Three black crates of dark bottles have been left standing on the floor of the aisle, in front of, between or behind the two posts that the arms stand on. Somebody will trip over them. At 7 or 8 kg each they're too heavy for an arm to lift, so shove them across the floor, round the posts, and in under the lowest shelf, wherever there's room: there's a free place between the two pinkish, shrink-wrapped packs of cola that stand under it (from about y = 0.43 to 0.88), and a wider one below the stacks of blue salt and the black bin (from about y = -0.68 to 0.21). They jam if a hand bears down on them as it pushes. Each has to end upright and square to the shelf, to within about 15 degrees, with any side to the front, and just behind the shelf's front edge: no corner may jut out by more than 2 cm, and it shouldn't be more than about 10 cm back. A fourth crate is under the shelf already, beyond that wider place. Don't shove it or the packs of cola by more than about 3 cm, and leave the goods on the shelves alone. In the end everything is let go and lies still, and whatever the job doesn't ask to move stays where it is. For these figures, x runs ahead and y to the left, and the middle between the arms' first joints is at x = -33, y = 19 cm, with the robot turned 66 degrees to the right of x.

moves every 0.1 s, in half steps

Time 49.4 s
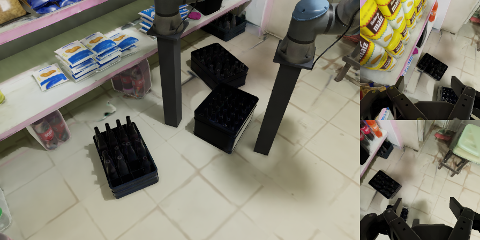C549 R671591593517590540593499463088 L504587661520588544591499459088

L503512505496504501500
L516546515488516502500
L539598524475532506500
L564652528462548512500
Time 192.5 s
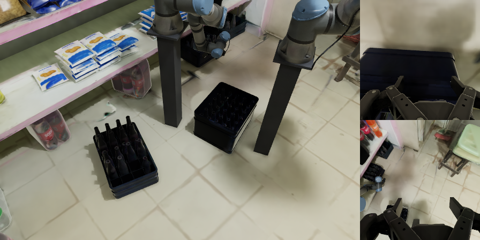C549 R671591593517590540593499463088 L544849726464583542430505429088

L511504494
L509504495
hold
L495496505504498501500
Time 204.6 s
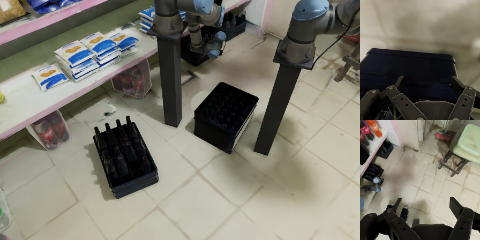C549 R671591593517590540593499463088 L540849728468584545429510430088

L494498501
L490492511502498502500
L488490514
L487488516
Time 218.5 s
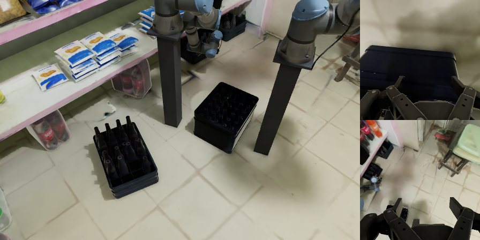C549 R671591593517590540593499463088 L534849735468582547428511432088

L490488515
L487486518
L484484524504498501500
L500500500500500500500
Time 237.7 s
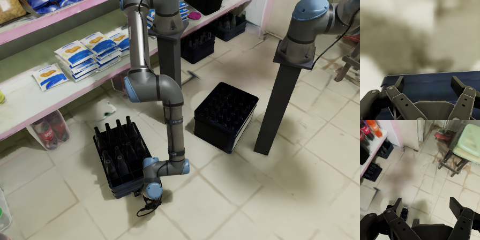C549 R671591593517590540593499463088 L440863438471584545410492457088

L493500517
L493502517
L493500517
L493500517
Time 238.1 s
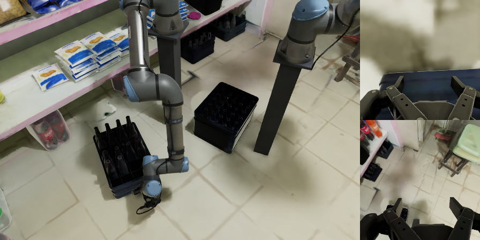C549 R671591593517590540593499463088 L440863440471585544410492457088

L493500521
L493502521
L500500500500500500500
L500500500
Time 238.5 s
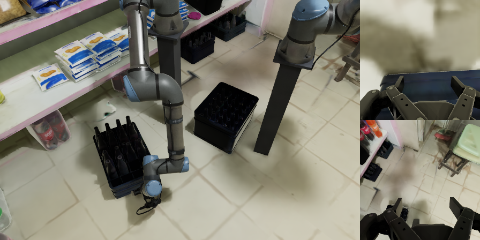C549 R671591593517590540593499463088 L440863439471585543410492457088

L499504504
L501498494
L500500498504500501500
L497504520506500499500
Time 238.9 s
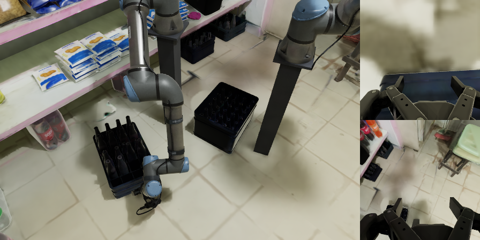C549 R671591593517590540593499463088 L440862439471585544410492457088

L495504521
L494502523
L493502521
L490502527
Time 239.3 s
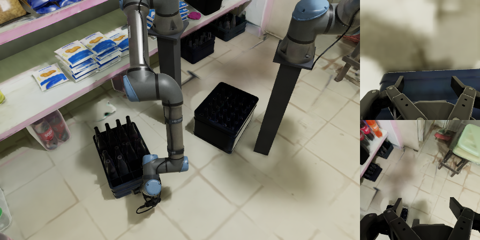C549 R671591593517590540593499463088 L440862440472585544410493457088

L489504535
L486504540
L500500500500500500500
L500500500
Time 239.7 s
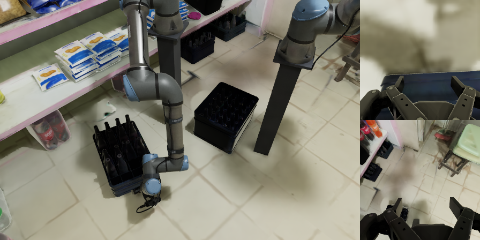C549 R671591593517590540593499463088 L440863440472586543410493456088

L504506490
L502500488
L499502504
L499502504
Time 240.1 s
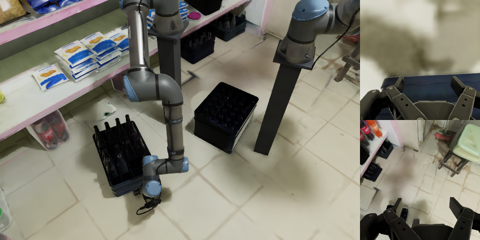C549 R671591593517590540593499463088 L440863438472586543410493456088

L498502510
L498502516504500501500
L495502519
L495500517
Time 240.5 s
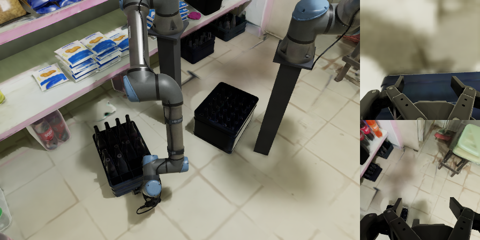C549 R671591593517590540593499463088 L440863441472585545410493456088

L493502521500498500500
L496500516
L494500515500496500500
L492500523
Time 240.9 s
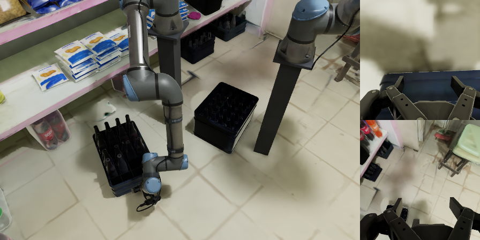C549 R671591593517590540593499463088 L439863443472586543411493455088

L492502523
L492502527
L491504533
L491504533
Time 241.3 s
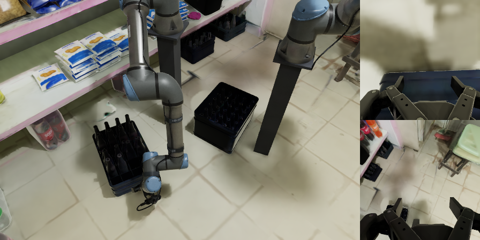C549 R671591593517590540593499463088 L439863443471586543411493455088

L489506535
L500500500500500500500
L500500500
L506502475
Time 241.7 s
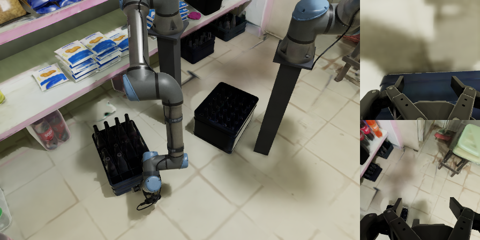C549 R671591593517590540593499463088 L440863443471586543411493455088

L505498481
L503502496
L498502510506500499500
L496500514508500499500
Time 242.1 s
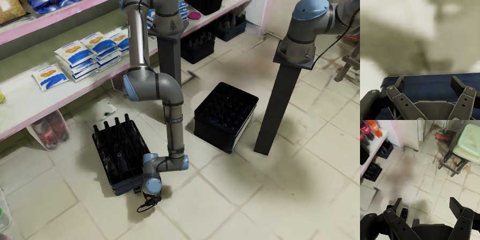C549 R671591593517590540593499463088 L440863441471586543411493455088

L495502521508500499500
L494504523
L495502521
L493500519
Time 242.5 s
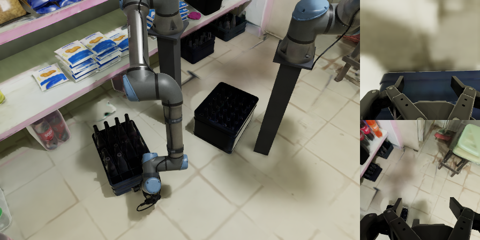C549 R671591593517590540593499463088 L439863445472584546411495455088

L493498517500498500500
L492502523
L492502523
L489504529
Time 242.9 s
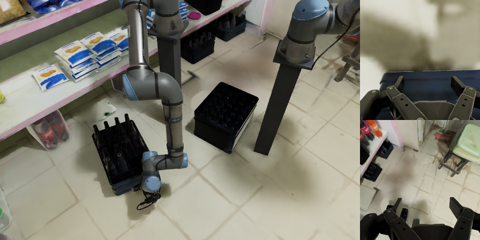C549 R671591593517590540593499463088 L439862445472585544411494454088

L489504533
L500500500500500500500
L500500500
L506498477
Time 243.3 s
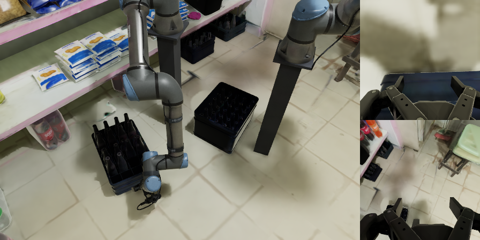C549 R671591593517590540593499463088 L440862444472585544411494454088

L502496490
hold
L498502510502500498500
L496502514505500497500
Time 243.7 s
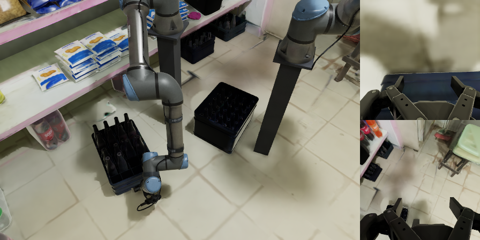C549 R671591593517590540593499463088 L440862444472585544411495454088

L495502519
L493502521
L495502521
L493500517
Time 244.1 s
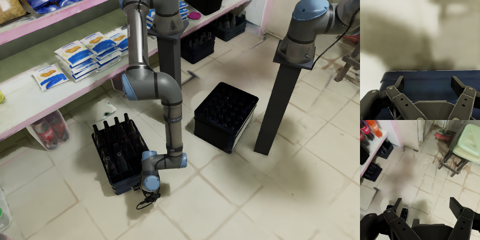C549 R671591593517590540593499463088 L439862446473585545411496454088

L490500525502498500500
L489502531
L489502531
L487502534
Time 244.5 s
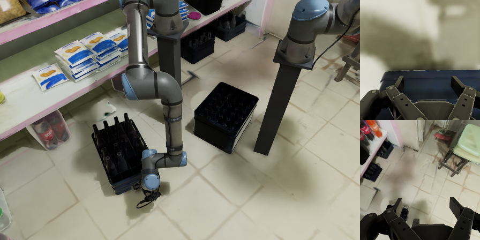C549 R671591593517590540593499463088 L439862446473586544412496453088

L500500500500500500500
L500500500
L508500465
L504498484
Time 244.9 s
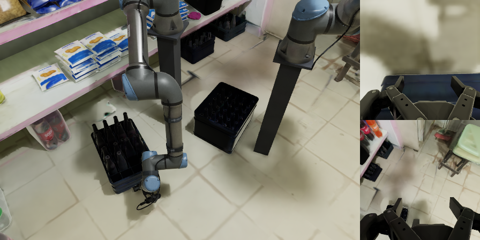C549 R671591593517590540593499463088 L439862444473586543412496453088

hold
L501502504
L499502508502500500500
L496502514506500501500
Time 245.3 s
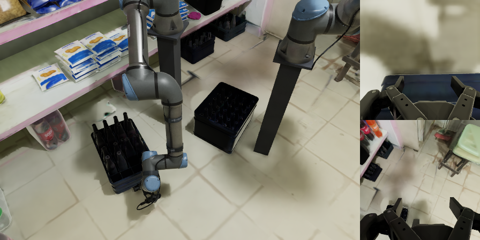C549 R671591593517590540593499463088 L439862445473586544412496453088

L495502521
L493502521
L494502523
L494498515500498500500
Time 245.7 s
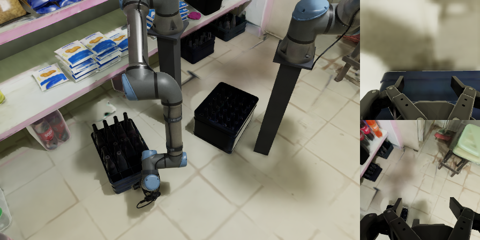C549 R671591593517590540593499463088 L439863448473585546412497453088

L493498517
L492500523
L500500500500500500500
L500500500
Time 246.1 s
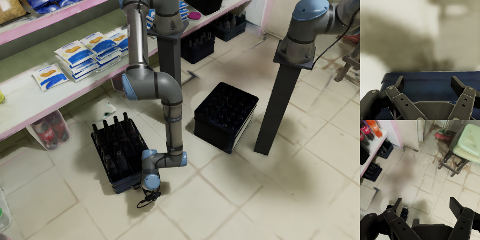C549 R671591593517590540593499463088 L439863448473585545412497453088

L499498494
L502500490
L499502504
L499502504
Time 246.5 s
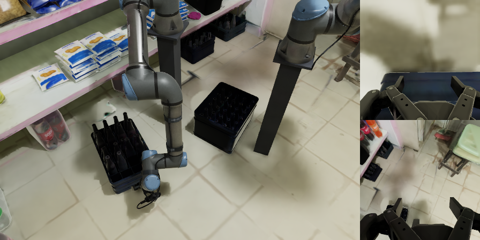C549 R671591593517590540593499463088 L439862447473585545412497453088

L498500510502500498500
L496500514505500497500
L493500519
L492498515
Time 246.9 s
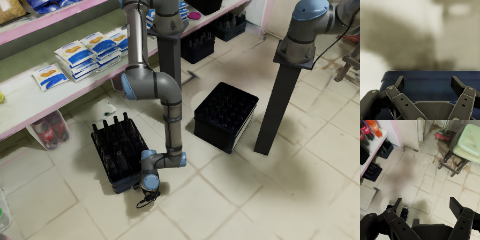C549 R671591593517590540593499463088 L439863448474585546412499453088

L491500521
L487500528
L500500500500500500500
L500500500
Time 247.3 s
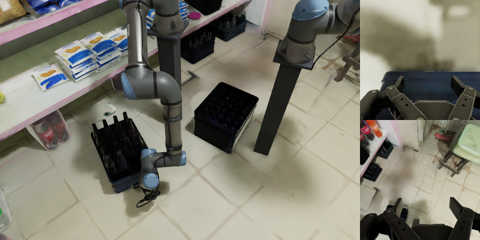C549 R671591593517590540593499463088 L439863449474586545412498453088

L503504492
L502496490
L502498486
L499500508504500501500
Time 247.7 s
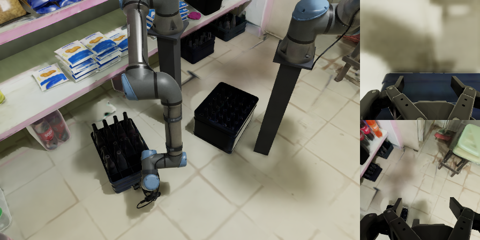C549 R671591593517590540593499463088 L439863448474585545412498453088

L496500514506500499500
L493500519
L493500519
L493500519
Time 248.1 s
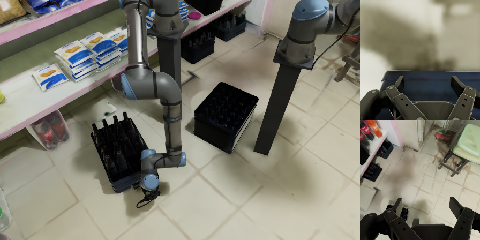C549 R671591593517590540593499463088 L439863450475585546412500452088

L490500525
L487502530
L486502536
L487504534
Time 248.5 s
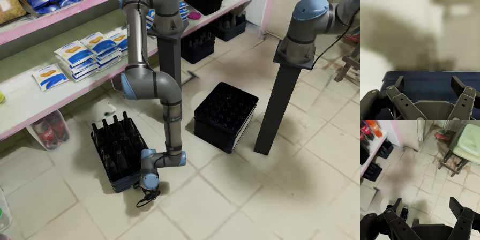C549 R671591593517590540593499463088 L439862450475585546412500452088

L500500500500500500500
L500500500
L503502492
L502500490
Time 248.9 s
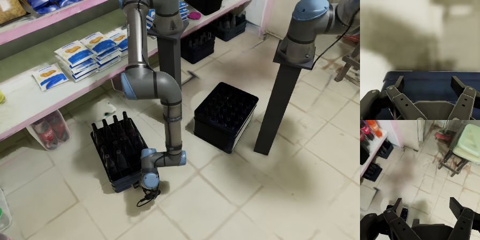C549 R671591593517590540593499463088 L439862450475585546412500452088

L501500492
L499500508504500501500
L496500514506500501500
L493500519
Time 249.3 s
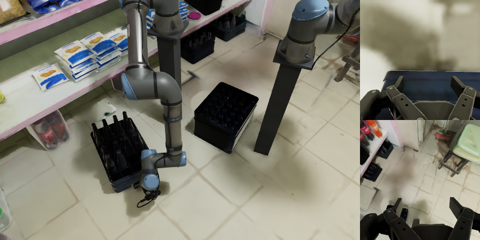C549 R671591593517590540593499463088 L439862451474584548412500452088

L493502519
L491500521
L490500527
L487502534
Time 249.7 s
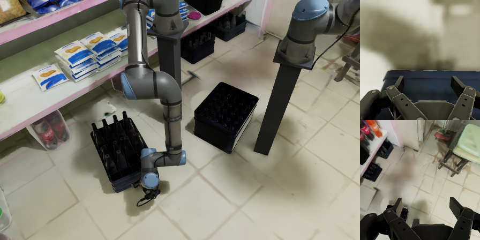C549 R671591593517590540593499463088 L439862451475585546412500452088

L486502536
L500500500500500500500
L500500500
L503504496
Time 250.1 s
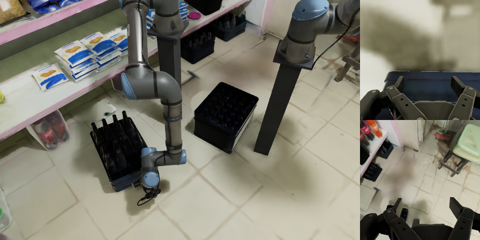C549 R671591593517590540593499463088 L439863452475585546412500452088

L502500486
L503500492
L499500508
L496500514504502501500
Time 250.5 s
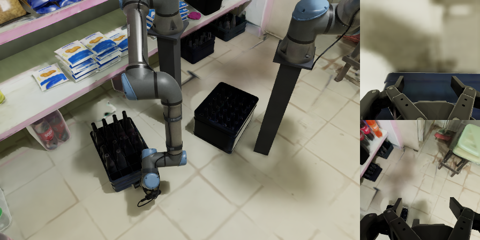C549 R671591593517590540593499463088 L439863452474585547412500452088

L493500517
L492498513
L493500521
L490500523500498500500
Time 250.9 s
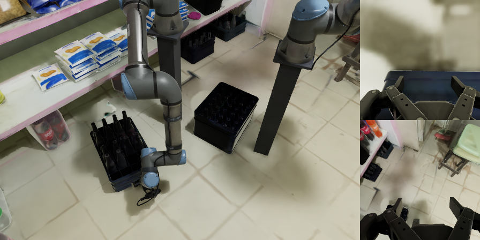C549 R671591593517590540593499463088 L439863453475585547412500452088

L487500528
L500500500500500500500
L500500500
L500504502
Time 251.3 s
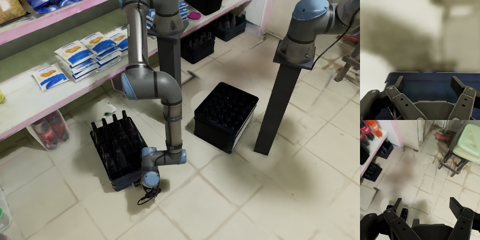C549 R671591593517590540593499463088 L439863453475585546412500452088

L500498488
L501500492
L499500508504500501500
L496500512504500503500
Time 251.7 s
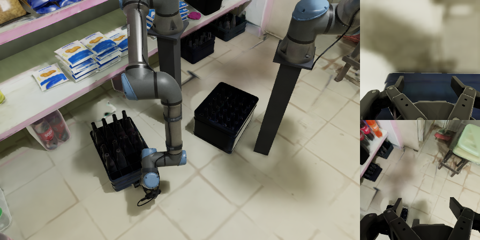C549 R671591593517590540593499463088 L439863452475584547412500452088

L493500517
L493500519
L493498517
L490500523
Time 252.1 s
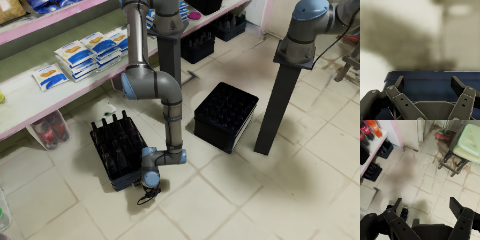C549 R671591593517590540593499463088 L439863454474584547412500452088

L487500528
L500500500500500500500
L500500500
L501502492
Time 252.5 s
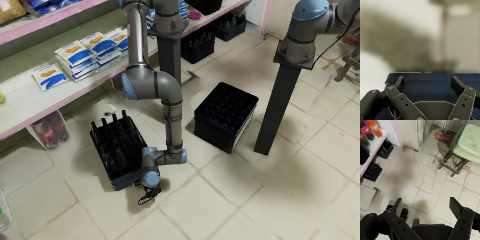C549 R671591593517590540593499463088 L439863453474585547412500452088

L502496488
L502500490
hold
L497500506
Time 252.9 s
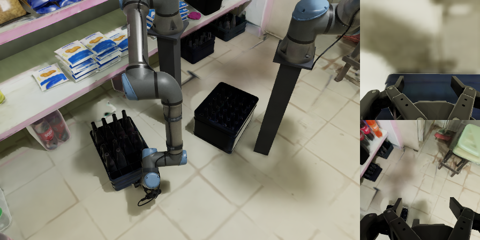C549 R671591593517590540593499463088 L440863452474584547412500452088

L496500516504500501500
L493500519
L494498513
L493500519
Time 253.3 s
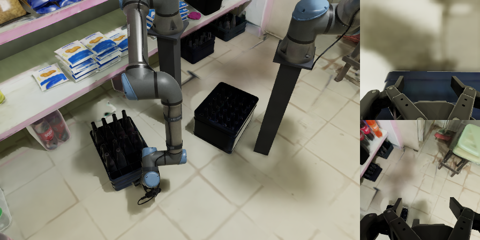C549 R671591593517590540593499463088 L439863455474584548412500452088

L491498519500498500500
L490500527
L487500530
L487500532
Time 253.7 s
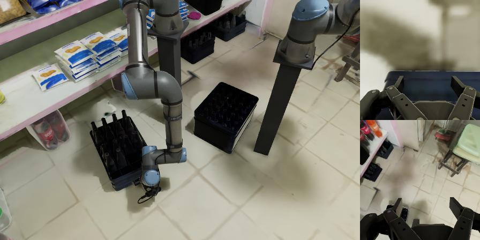C549 R671591593517590540593499463088 L439863455474585546413500451088

L486502536
L486502538
L485504534
L486500536502498500500
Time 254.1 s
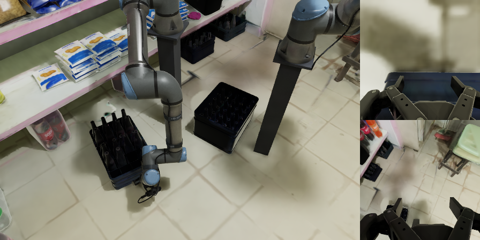C549 R671591593517590540593499463088 L439863456473584546413500451088

L500500500500500500500
L500500500
L507504481
L502496484
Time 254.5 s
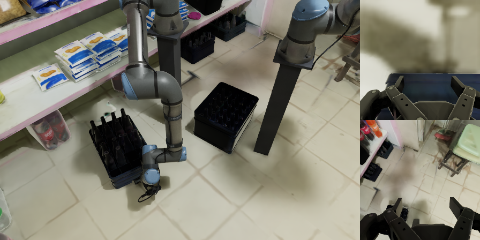C549 R671591593517590540593499463088 L439863456474585546413500451088

L502498486
L491498495504500501500
L482496487
L476496484506500501500
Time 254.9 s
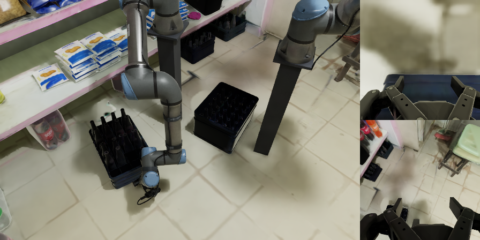C549 R671591593517590540593499463088 L438863454473584547413500451088

L484498500
L489500508
L491500519
L492498513
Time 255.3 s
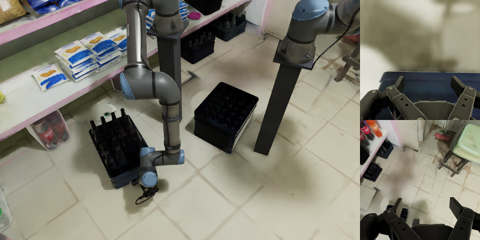C549 R671591593517590540593499463088 L435863456473583549413501451088

L492498513
L492498513
L489498519
L488498524
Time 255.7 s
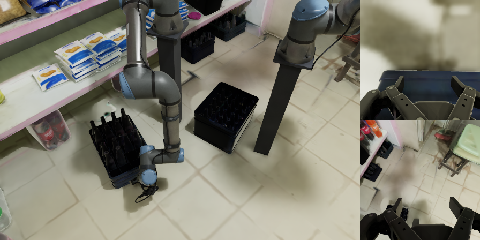C549 R671591593517590540593499463088 L435863456473584548413500451088

L500500500500500500500
L500500500
L501498494
L501500494
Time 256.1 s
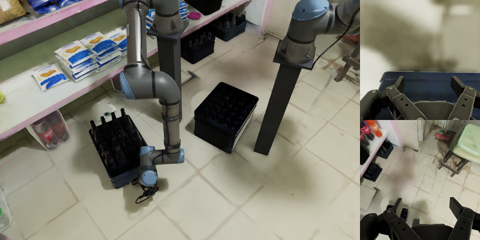C549 R671591593517590540593499463088 L436863456473584548413501451088

hold
L497500504
L494500511502500502500
L493500517
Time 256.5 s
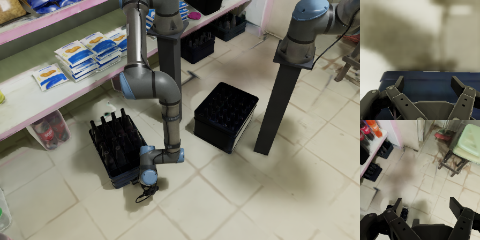C549 R671591593517590540593499463088 L435863457473584548413500450088

L491498519
L488500524
L500500500500500500500
L500500500
